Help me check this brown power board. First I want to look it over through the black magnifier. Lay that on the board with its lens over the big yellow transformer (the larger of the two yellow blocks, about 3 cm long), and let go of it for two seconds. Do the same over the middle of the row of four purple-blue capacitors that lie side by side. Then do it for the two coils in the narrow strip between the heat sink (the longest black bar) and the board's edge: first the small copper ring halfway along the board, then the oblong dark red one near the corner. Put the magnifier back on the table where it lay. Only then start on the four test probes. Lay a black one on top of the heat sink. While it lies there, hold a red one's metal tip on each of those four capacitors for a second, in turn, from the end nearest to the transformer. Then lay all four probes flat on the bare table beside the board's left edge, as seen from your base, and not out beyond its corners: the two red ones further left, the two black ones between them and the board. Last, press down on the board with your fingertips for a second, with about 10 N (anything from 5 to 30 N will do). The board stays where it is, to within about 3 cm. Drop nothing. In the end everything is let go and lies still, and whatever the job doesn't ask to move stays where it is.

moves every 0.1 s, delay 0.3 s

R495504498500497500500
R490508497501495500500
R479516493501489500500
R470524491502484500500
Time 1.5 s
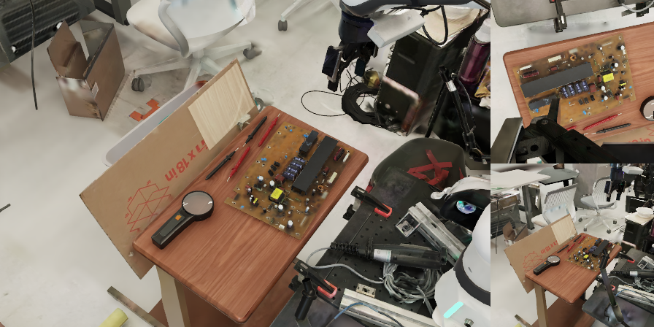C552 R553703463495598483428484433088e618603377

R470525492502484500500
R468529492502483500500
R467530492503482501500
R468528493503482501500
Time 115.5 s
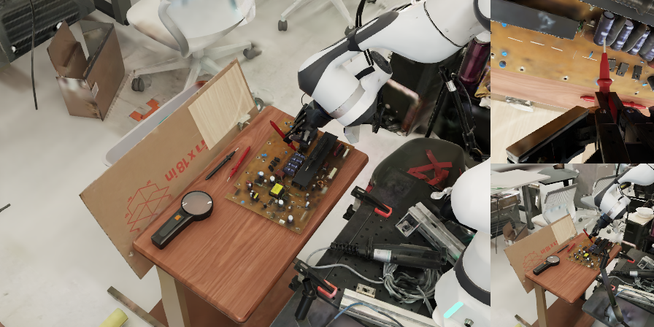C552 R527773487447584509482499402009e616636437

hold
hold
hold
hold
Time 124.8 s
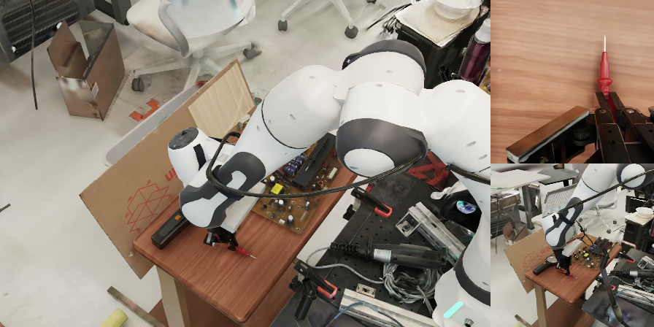C552 R492790415528595484450500413009e549642387

R500501500500500500509
R500501500500500500509
hold
hold
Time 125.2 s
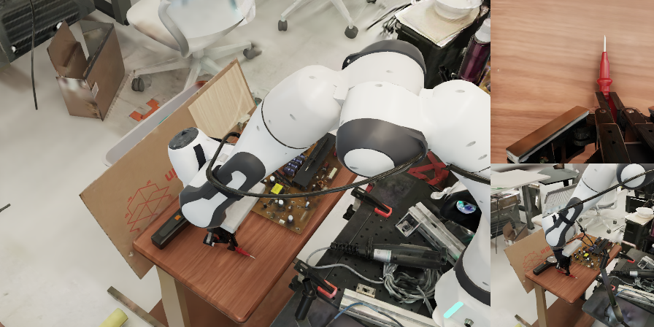C552 R492790415528595484450500414013e549642387

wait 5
R501491500
R501484499
R502463501
R505444502500502499500
R517443512500508500500
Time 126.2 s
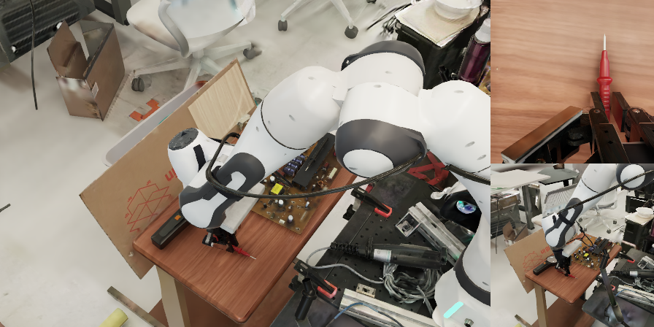C552 R492790415527595484450500414017e549642387

R530449521501514500500
R534465518501513500500
R541480520501517500500
R541489521501520501500
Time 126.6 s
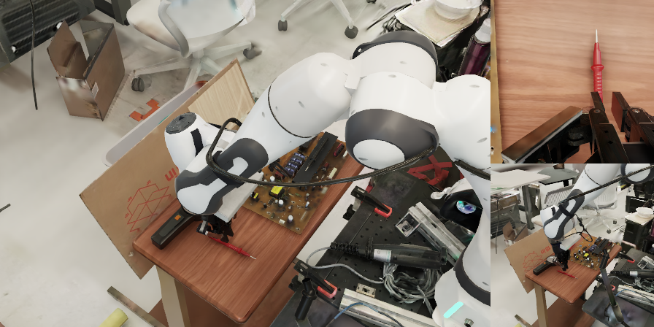C552 R489780418524596483445499416017e552637387

R533494516502516501500
R533495519502517502500
R533494522503519503500
R528493516503516503500
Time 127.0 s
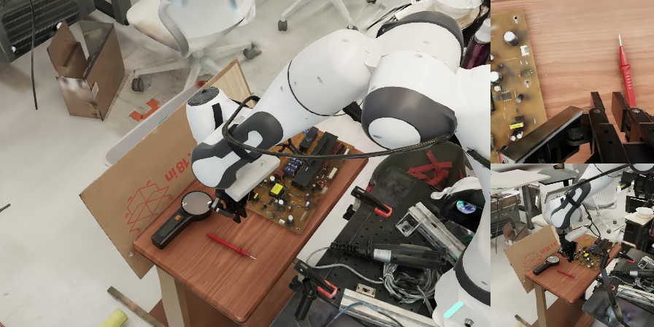C552 R498774426520596481432500427017e558630389

R531492520503518503513
R532492522504520503513
R527492516503516502510
R530492519503517502500
